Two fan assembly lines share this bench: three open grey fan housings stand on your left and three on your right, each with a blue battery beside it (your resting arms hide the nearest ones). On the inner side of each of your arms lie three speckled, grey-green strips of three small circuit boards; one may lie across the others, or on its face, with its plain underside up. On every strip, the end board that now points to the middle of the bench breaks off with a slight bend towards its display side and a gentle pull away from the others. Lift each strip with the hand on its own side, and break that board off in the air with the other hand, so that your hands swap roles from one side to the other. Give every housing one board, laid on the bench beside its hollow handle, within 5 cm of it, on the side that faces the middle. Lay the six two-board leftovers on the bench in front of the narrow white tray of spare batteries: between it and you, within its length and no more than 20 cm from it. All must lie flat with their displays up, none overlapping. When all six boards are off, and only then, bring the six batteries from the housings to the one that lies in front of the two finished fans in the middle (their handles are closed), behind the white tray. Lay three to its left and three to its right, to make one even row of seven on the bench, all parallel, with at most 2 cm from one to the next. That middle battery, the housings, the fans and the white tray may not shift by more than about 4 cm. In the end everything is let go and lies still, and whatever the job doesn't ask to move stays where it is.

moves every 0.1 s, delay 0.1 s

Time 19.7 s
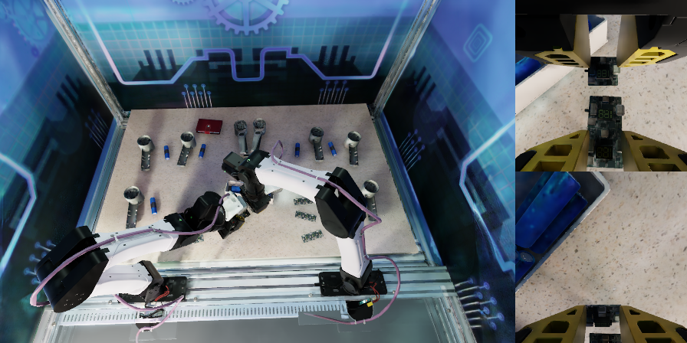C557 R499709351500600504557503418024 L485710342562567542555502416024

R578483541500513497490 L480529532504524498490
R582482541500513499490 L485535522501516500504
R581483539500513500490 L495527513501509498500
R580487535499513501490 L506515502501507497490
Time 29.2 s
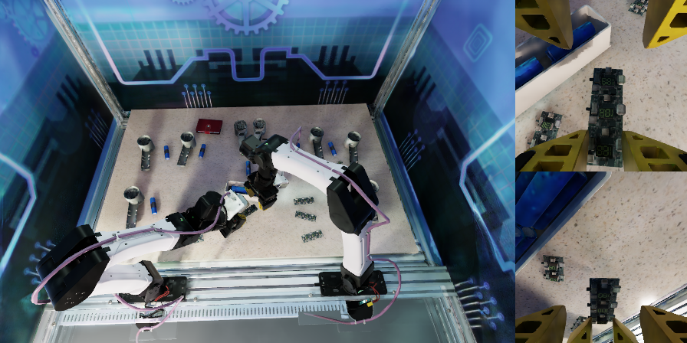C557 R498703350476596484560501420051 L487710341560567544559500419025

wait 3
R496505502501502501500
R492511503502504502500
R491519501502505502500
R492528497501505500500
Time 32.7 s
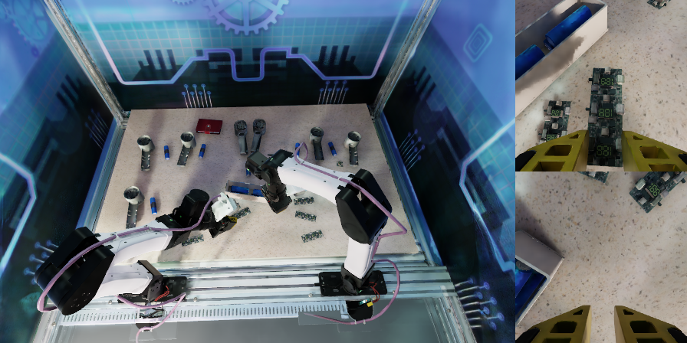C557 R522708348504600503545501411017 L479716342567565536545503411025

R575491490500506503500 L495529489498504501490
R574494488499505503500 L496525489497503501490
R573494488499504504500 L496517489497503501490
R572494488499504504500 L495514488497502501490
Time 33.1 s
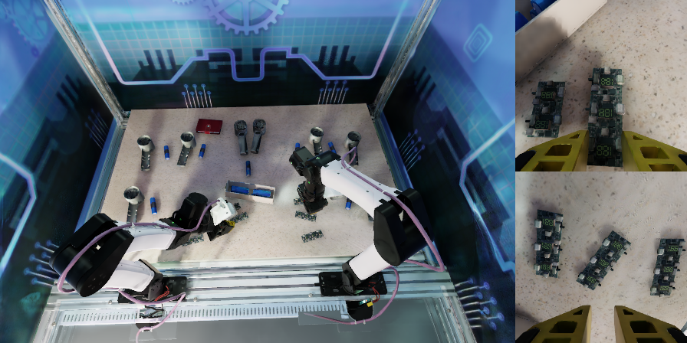C557 R549707346502600502530501405017 L478723341567566534543502410024

R572495487499503504500 L494512487497502501490
R572496485499502504500 L494512487496502502490
R571496484499504504500 L494512487496502502514
R570496484499506504500 L494511488496502502511
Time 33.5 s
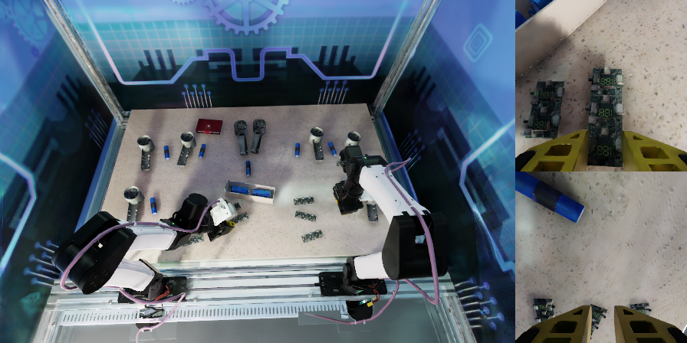C557 R576706345499600503514503401017 L478723341568565534543503410027

R551497485498505503500 L489509478491503506507
R534498488498504503500 L483506468485505510500
R513498493498500503500 L481485464487511508500
R504497496498499503500 L483465466491516504500
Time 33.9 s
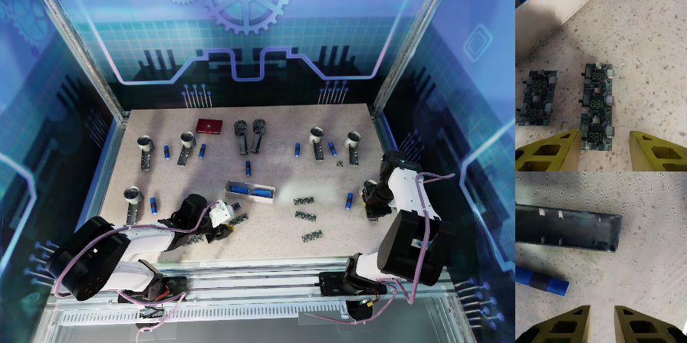C557 R591707342499600503503503400017 L476722338566568530541500409035

R500496498499498502500 L467468464494518500500
R499495499499498502500 L450484456494519498500
R499495499499498501500 L437503451491516499500
R499495498499498501500 L438508447490515499500
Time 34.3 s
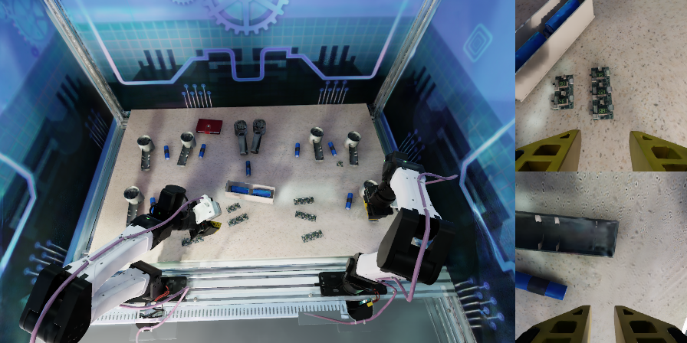C557 R591707342498600502503502400017 L462708335570565528533505406035

R499495499 L445514448492516499518
R500496500 L452512454497518498518
R500497500 L466509466498515497509
L477509476496510496500
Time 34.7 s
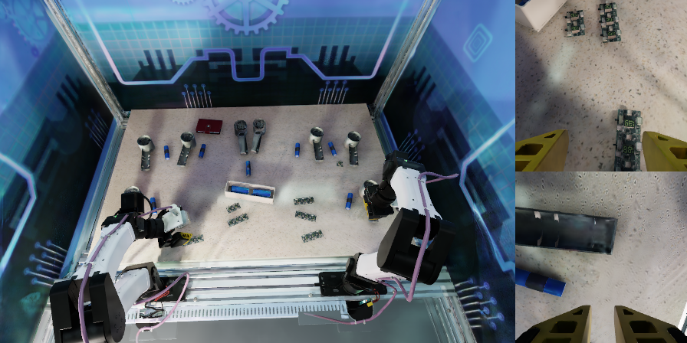C557 R591706342497600502504502400017 L442713330568569526531505405052

L494502479497508495500
L503496483497507495500
L509494483495505495500
L509494483493503494500
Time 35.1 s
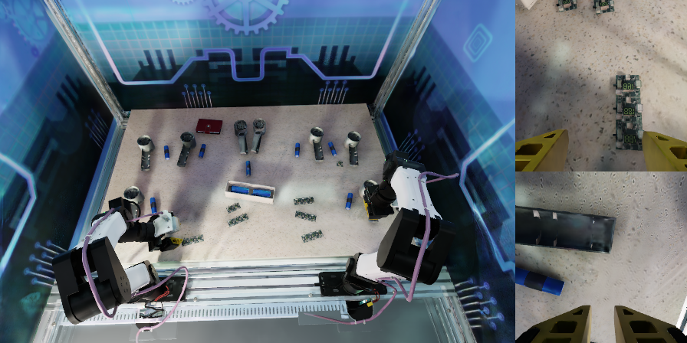C557 R591706341497600501505501400017 L437716328568569523524508403052

L509494483492501494500
L509494483491501493500
L509495484491500494500
L508495487492499494500
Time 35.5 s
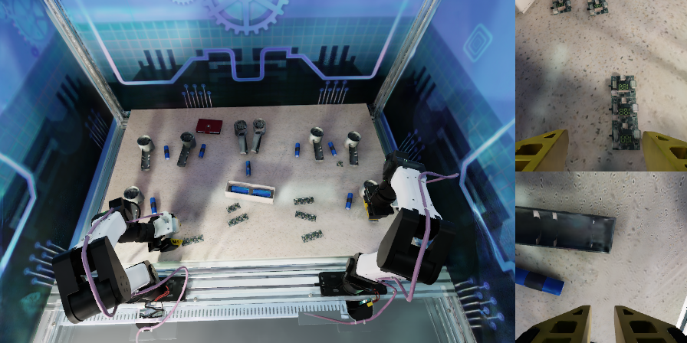C557 R591706341497600501505501400017 L437716327570569521523506403052

L506496489493499495500
L505497491495499496500
L503498494496499498500
L502499497
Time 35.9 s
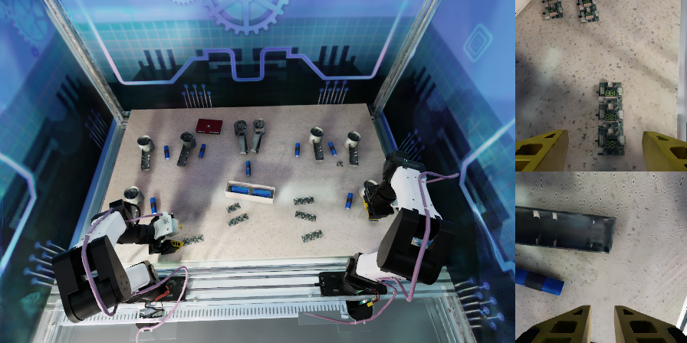C557 R591706341497600501505501400017 L439715324572567518523501403052

hold
hold
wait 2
L499512505503500501500
L499524510506499502500
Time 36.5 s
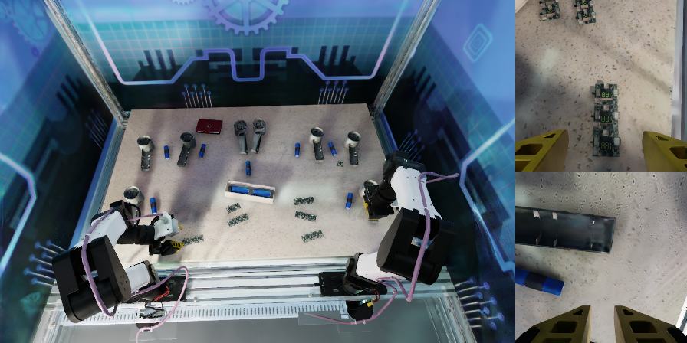C557 R591706341497600501505501400017 L439715324573567518524500403052

L499528508504500502500
L501527503
L500521503503500501500
L500519501502500501500
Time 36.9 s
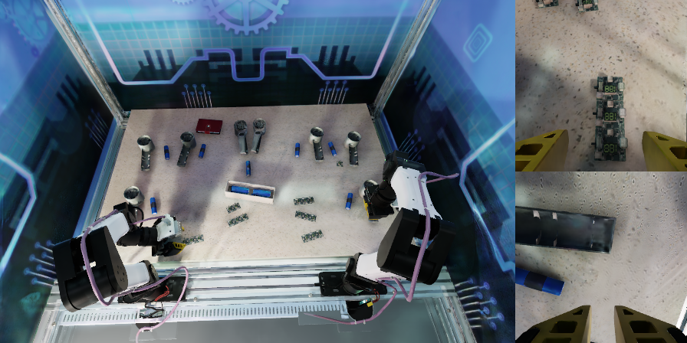C557 R591706341497600501505501400017 L439721325572567518524500403052

L500517500
L500515500501500501500
L501512499501500501500
L501510498500500500500
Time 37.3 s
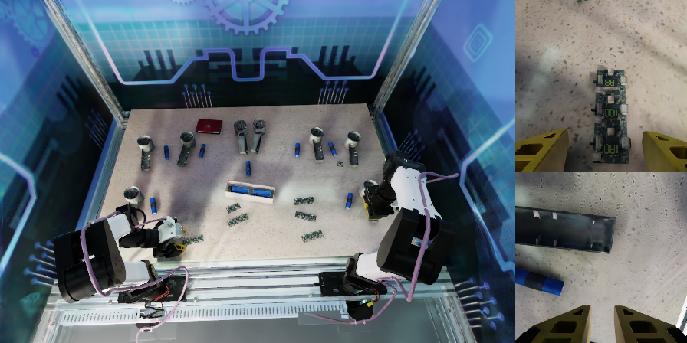C557 R591706341497600501505501400017 L439724324572567518524500403052

L501508497
L501507497
L501506498
L501506498
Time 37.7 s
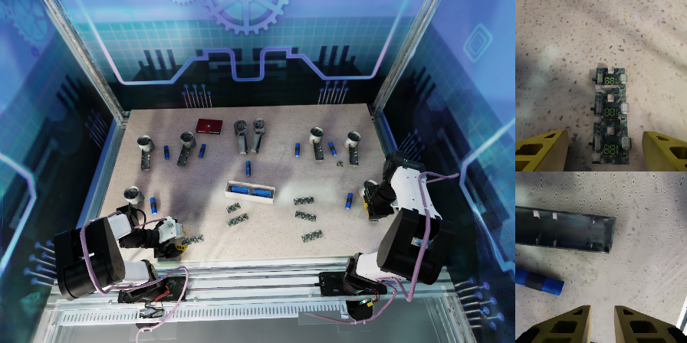C557 R591706341497600501505501400017 L439725324573566518524500403052

L501506498500501501493
L501504498500501501493
L500503499500501501489
L500503498500501501493
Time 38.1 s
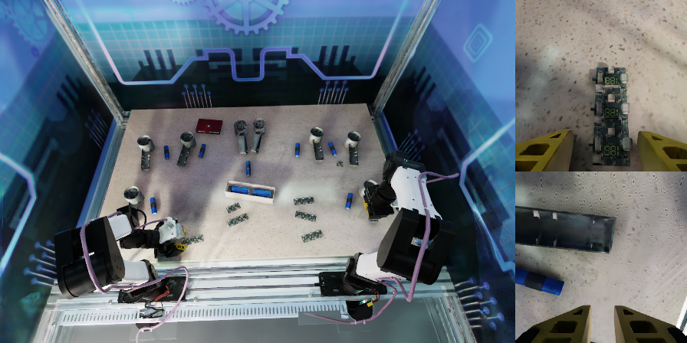C557 R591706341497600501505501400017 L440725325573566519524501403043

L500503497499501501490
L500503496499501501493
R481498504500500503535 L499502497499501501481
R462496507499500505535 L499502497499500502484
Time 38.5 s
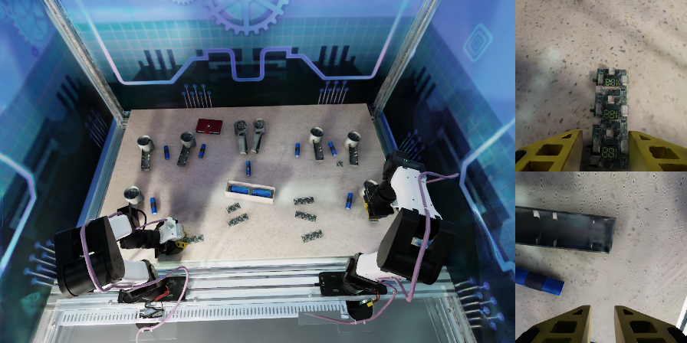C557 R591706341497600501504501400025 L440725325573565519524501403030

R437494511499496507517 L502491490494500500492
R422491513499494508500 L505480482489500498493
R416490511498492509500 L501464490489494499493
R416491510496492508500 L497450505491487499493
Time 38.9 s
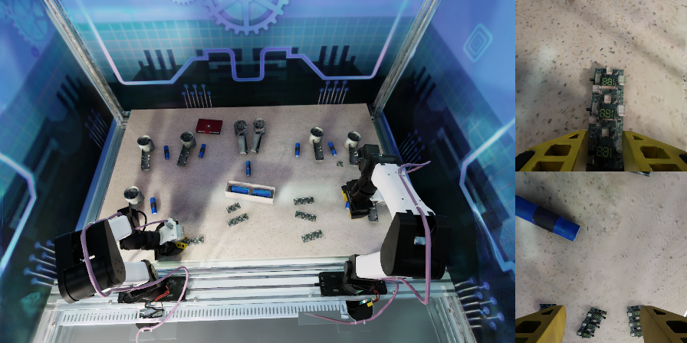C557 R568704347491600503519505402051 L441723321573566515524495403025

R418494508494491508500 L508448528502482502490
R418497507492490507500 L523454540508479503490
R420497506491489506500 L542467541507476500490
R420496506491489506500 L548477548506469496490
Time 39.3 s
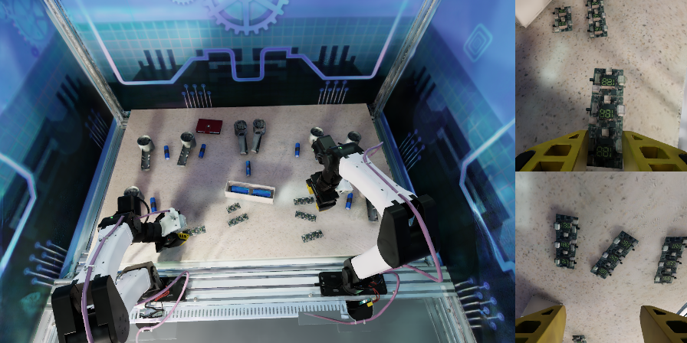C557 R543701351484599500533505406051 L446711327567569525531505405025

R420496505491488505500 L558481550503464490490
R421497504491487505500 L569475556505462486490
R426502496492487505500 L576472555507465485490
R431508487492486505500 L577473553507468485490
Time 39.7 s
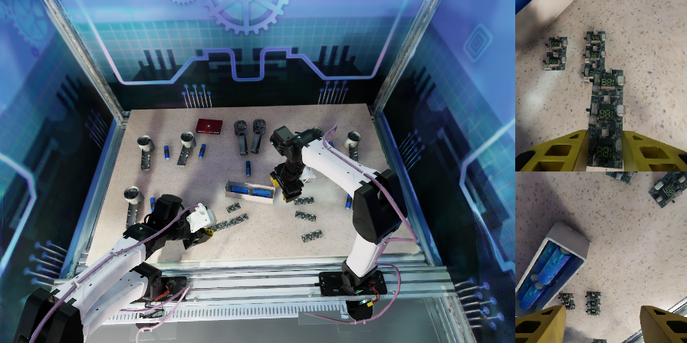C557 R512698357476597494550507414051 L468714331561573531544501410025

R452513477492489502500 L564473544507477488490
R468515476492492500500 L558466537509486488490
R486512482493496499500 L542460533511490487490
R493510490495499499500 L528464528511493488490
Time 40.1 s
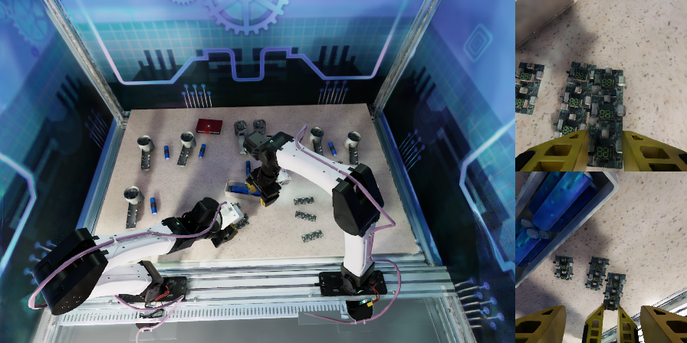C557 R499700351475596487560505420051 L482718335555576535555499416025

R497508494496500499500 L519467524510494489490
R497508494496500498500 L517469522509495489490
R498508495496500498500 L517469521509496489490
R498508495496500498500 L518469520509497489490
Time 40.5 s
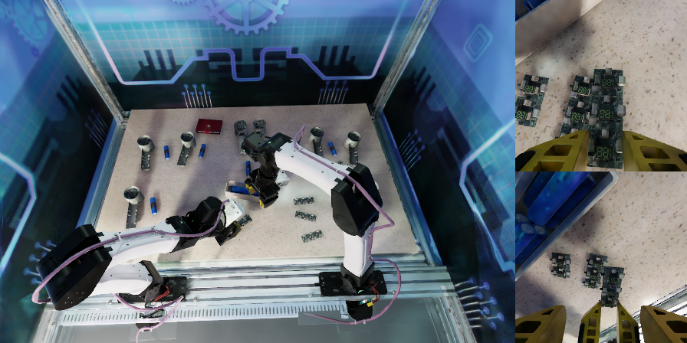C557 R499701351475596487560505420051 L483717336554575537558499418025

R498507495496500499500 L516471518508497490490
R499504495 L512478514507498492490
R499501496 L507486508504499495490
R500500497 L503493504502500498490
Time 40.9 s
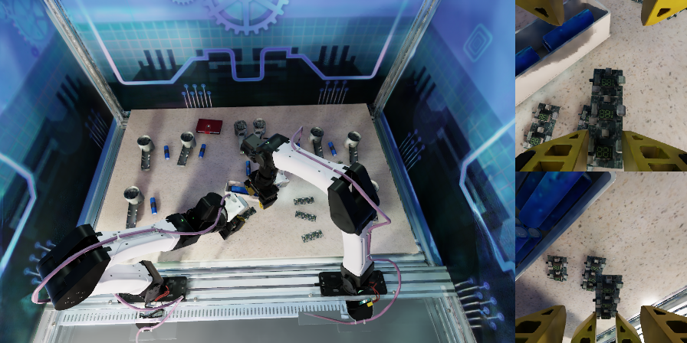C557 R498702351476596485560502420051 L486711340559568543559500419025

R501500497 L501496501
R501501498 L501497500
hold
hold
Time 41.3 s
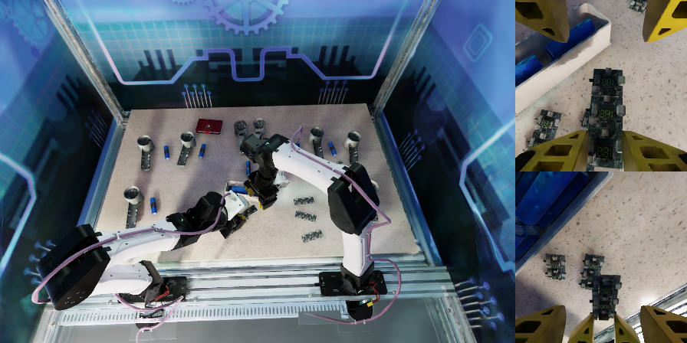C557 R498702350476596484560502420051 L487710341559568544559500419025

hold
R496506502501502500500
R492512503503504502500
R490521501503504502500
R490529499502504501500
R493526498502503501493 L499502499
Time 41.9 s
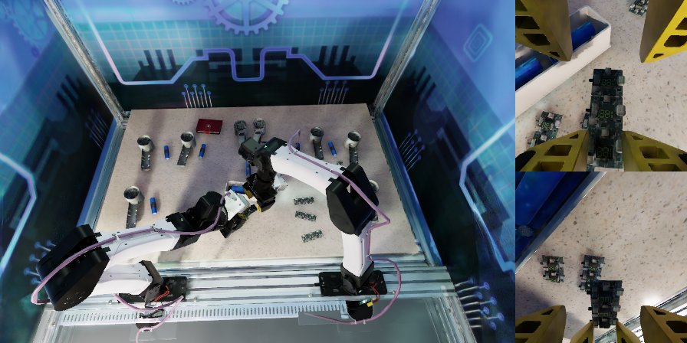C557 R497706348476596484558501419051 L487709341560567544559500419025

R495523498502503500493 L499502499
R498515500501502500489 L499502499
R499509502501501500493 L499502499
R500506503 L499502499
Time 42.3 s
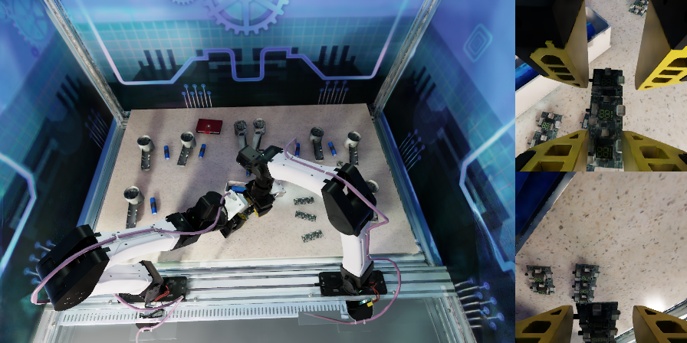C557 R496711347476596483557500418038 L487709341560567544559500419025

R500505503 L499502499
R500505503 L499502499
R500505503 L499502499
R500505503 L499502499
R501505503 L499502499
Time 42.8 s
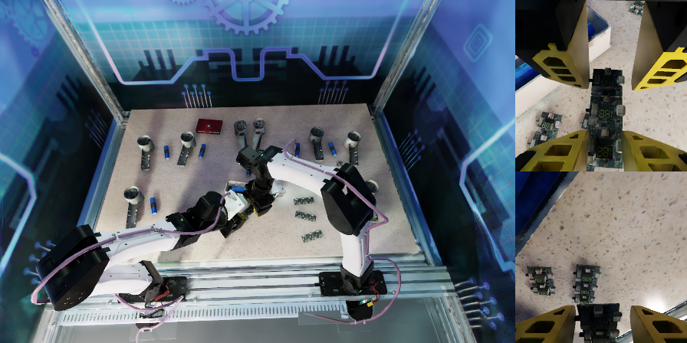C557 R495711347476596484557500418038 L487709341560567544559500419025

R501504502 L499502499
R501502502
R501501502
R502501501
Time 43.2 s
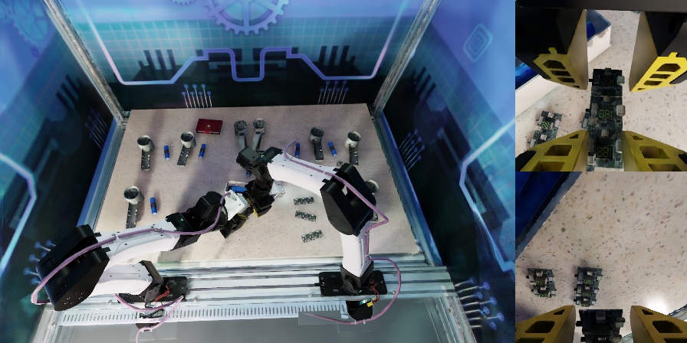C557 R495712347475596484557501418038 L487710341559567544559500419025

hold
hold
hold
hold
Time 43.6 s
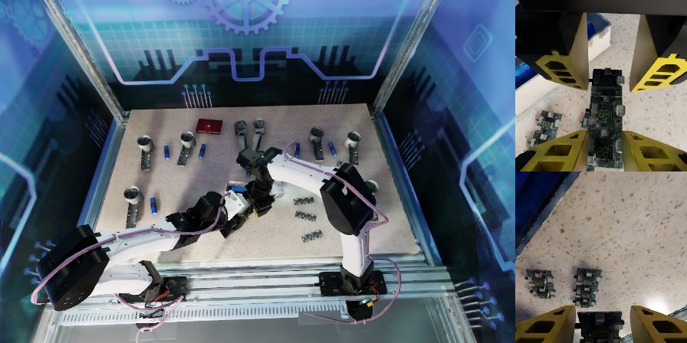C557 R495712347475596484557501418038 L487710341559567544559500419025

R500499500501500500494
R500499500501500500494
R501499501501500500490
R501498501501500500493
R500498501501500500487
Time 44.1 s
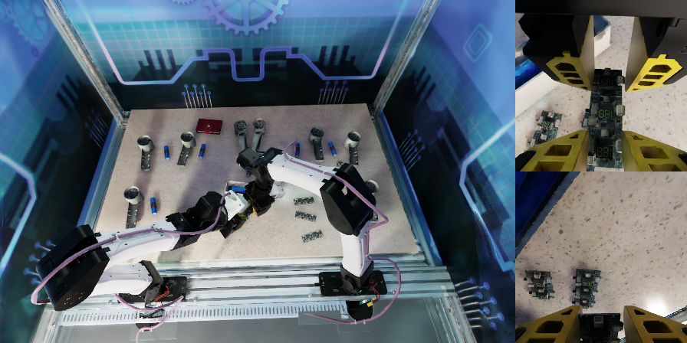C557 R495712347475596484557501418028 L487710341559567544559500419024

R501498500500500500490
R501497500500500500492
R501497500500500500493
R506498501504501493493
R512498504507502487490
R514497506511502482490
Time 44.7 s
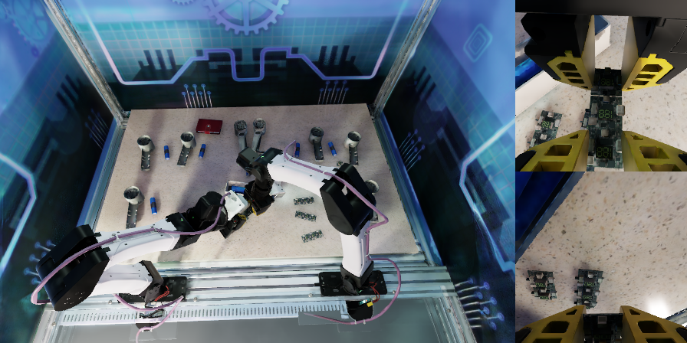C557 R495713347477596486557502418024 L487710341559568543559500419024

R516495508513502478490
R517494508513502478490
R516495509513502479490 L499500500
R511497507510500483490 L498500499
